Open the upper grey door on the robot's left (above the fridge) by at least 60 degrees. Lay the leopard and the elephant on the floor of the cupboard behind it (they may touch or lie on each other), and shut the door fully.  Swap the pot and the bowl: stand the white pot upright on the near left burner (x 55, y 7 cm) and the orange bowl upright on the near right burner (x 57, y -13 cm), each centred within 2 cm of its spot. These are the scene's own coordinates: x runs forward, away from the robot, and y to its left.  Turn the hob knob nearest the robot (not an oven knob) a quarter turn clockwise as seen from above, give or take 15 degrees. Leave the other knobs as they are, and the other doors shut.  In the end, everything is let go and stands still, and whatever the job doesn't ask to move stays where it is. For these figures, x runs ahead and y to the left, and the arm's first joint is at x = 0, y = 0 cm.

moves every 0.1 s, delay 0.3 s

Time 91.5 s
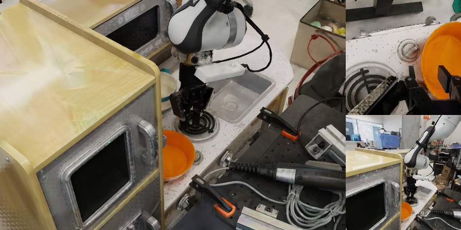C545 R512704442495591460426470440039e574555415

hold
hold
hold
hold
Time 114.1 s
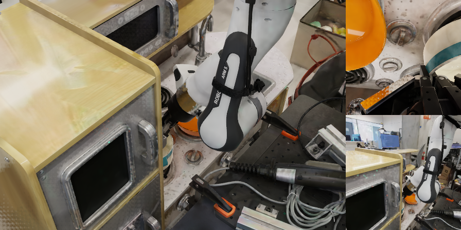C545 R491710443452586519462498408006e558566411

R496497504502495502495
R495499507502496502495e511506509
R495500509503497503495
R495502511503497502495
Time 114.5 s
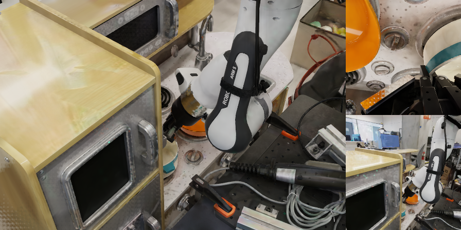C545 R492711439451586515469498405006e561566413

R495502513503498502495
R493499514503499502495
R493499514503499502495
R493499514503499502495e508507507
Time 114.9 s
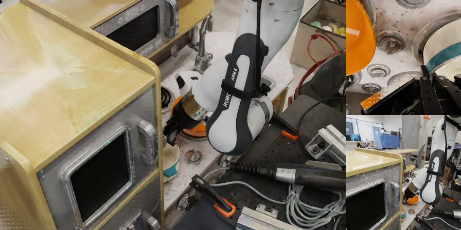C545 R493713437450586513471498404006e561567414

R494499514503499502495e508507507
R494499514502499502495
R496499512
R497499509
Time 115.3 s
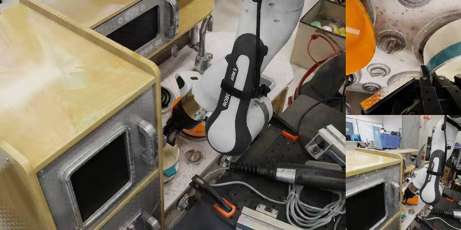C545 R492713438450585514471499404006e562568414

R498499504
R498499500
R498499498
R499499498
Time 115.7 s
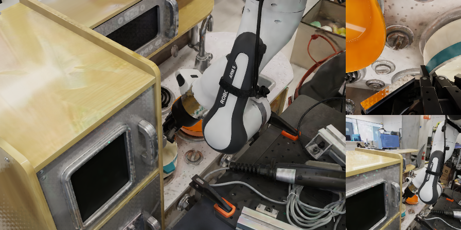C545 R492713441448584515471500404006e564570416

hold
hold
R501499500
R501499500
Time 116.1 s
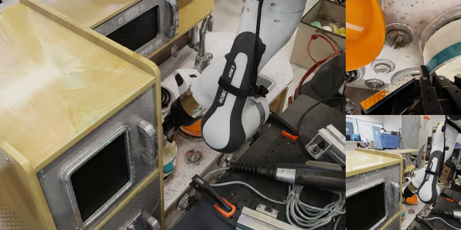C545 R491713441448584515472500404006e564570416

R501499500
R501499500
R501499500
R501499500
R501499500
R501499500
R501499500
R501499500
R501499500
hold
R501499500500500500533
R501499500500500500533
R501499500500501500530
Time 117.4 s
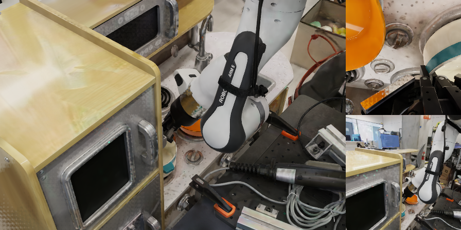C545 R491713441448584515472500404006e564570416

R501499499500501500521
R501500499500501500512
R501500498
hold
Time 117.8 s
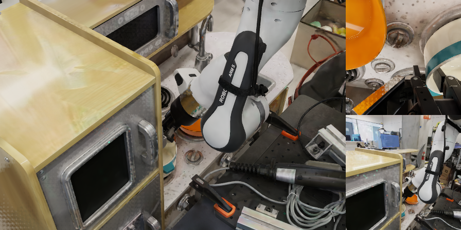C545 R491713441448584515472500404030e564570416

hold
hold
hold
hold
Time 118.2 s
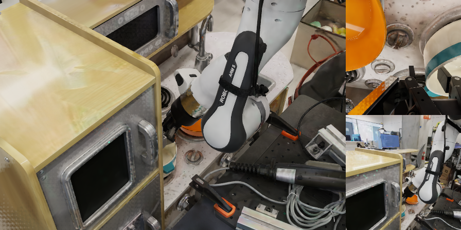C545 R491713441449585515472500404039e564570416

hold
hold
R504488500
R509476499
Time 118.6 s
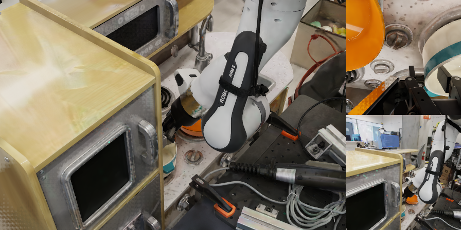C545 R491713441449585515472500404039e564569416

R515467497502494497500
R521462496503488494500
R523469495504481491500
R526478495505476489500
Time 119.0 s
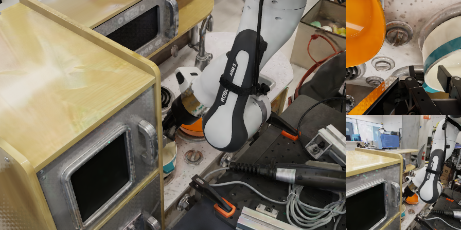C545 R492710441448584516472500404039e564566415

R525488496506474487495
R524494497506473487495
R521498496507472487495
R518499497507472487500
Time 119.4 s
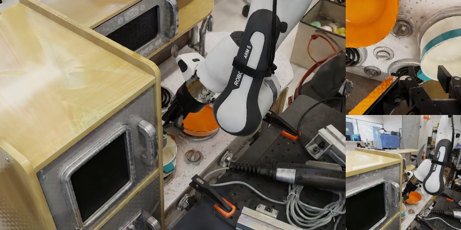C545 R496701440452587512486506401038e568556413

R518499498507472488500
R517498499507471488500
R517498501507471488500
R516498502507471488500
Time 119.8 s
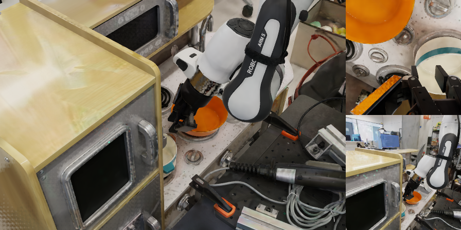C545 R502700438461592506512512401032e571550412

R514499503507471488495
R512499503507471489495
R511501503507471489500
R510502504506471490500
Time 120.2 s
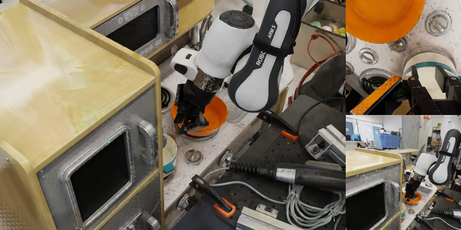C545 R507700437471596503538514409031e574547411

R510504504506471490500
R509505505505470490500e504501503
R508508505505470491500
R507509504504470491500
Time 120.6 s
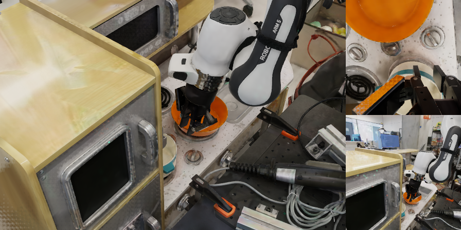C545 R511700436481598502562514423026e575545410

R505513503503469491500
R503517503502469492500
R499520503501472494500
R496522503500477496500
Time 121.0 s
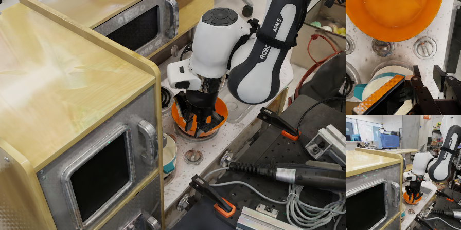C545 R515702435490600502581509442026e575544410

R495522504499481497500
R494521504499484498500
R493518505499487499500
R493516505499488499500
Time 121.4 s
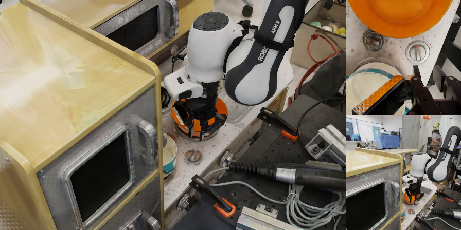C545 R517705434497600502593503463026e574546411

R493516505499488499500
R493516505499488499500
R493514505499490500500
R493511506499493500500
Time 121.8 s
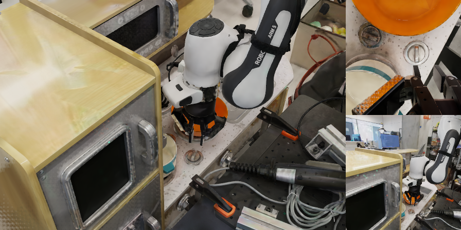C545 R517708433500600501596501472026e573549412

R493509506499495501500
R493507506499495501500
R494507506499496501500
R494507506499496501500
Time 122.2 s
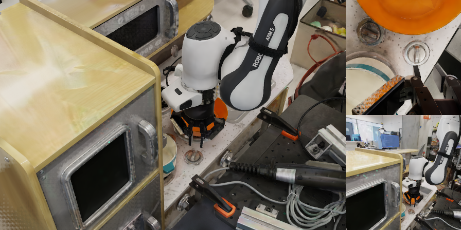C545 R517710433501600501597499478026e573550413

R495507505499497501500
R497506504
R498504501
hold
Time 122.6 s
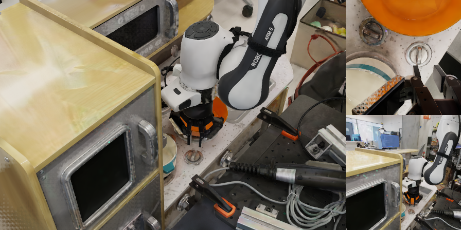C545 R516711434501600500598500480026e574552414

hold
R500498499
R501497500
R501498500
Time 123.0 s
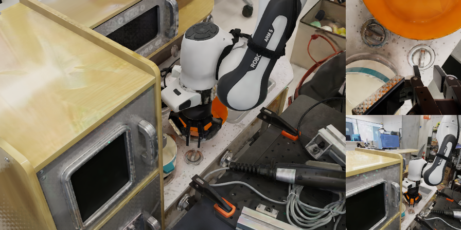C545 R515713435500600499598500481026e575554416

R502498500
R502498500
R502498500
R501498500
R501498500
R501498500
R501498500
R501498500
R502498500
R502499499
R502499499
R502500499
hold
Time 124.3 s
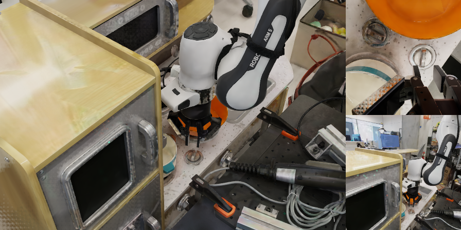C545 R515712435500600500598500482026e575554415

hold
hold
hold
R499507500
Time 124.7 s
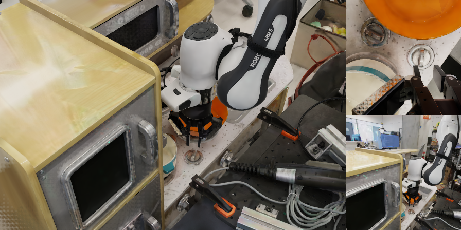C545 R516712435500600500598500482026e574554415

R499515500
R498515499
R496519499
R494522500
R493524501
R492523502500501503500
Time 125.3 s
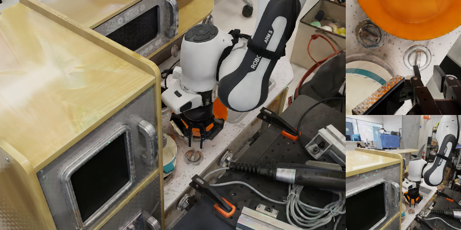C545 R517713434502600500598498482026e573554415

R491522502500501503500
R491521502500501503500
R491521502500500503500
R491521502500500503500
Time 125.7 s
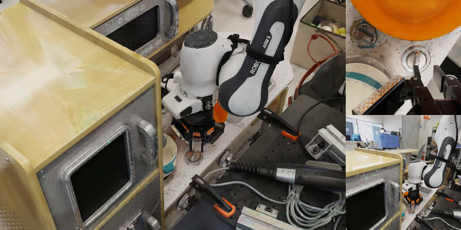C545 R518717434503600500598497481026e572556415

R491519502500500503500
R491516502500500503500
R492514502499500503500
R492512502499500504500
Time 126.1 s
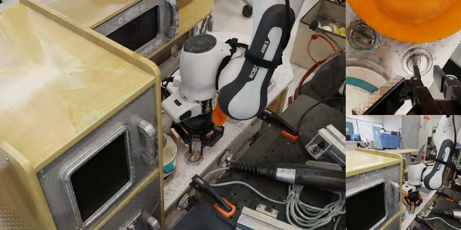C545 R518720434503600500598497481026e571558416

R492511502499500503500
R494510501499500503474
R496508501499500502474
R498504500500500502477
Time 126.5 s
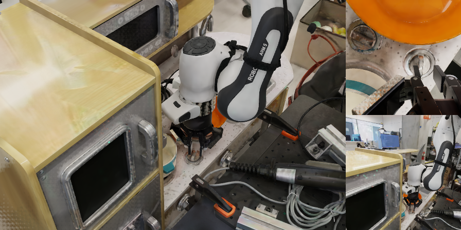C545 R517721434502600500598498481026e570560416

R499501500500501501487
R500500500500500500500
hold
hold
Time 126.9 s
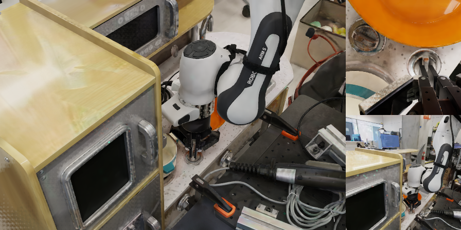C545 R516724435500600500598499481009e570563417

R500500500500500500514
R500500500500511500491
R500499500500522500491
R500499500500536500489
R500499500500545500491
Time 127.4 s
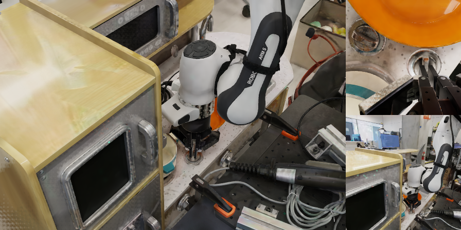C545 R516724435500600500598500480010e570563417

R500499500500553499491
R500499500500558499491
R500499500500561498491
R500499499501562498491
